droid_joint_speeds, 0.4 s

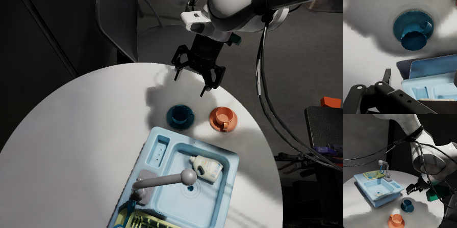R joints -31 33 2 -98 37 126 -111, 634 -244 158, 25 42 -87, -86 52 0, 84. Camera 652 127 721, 4 -45 -89, -100 -10 0

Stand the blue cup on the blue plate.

done
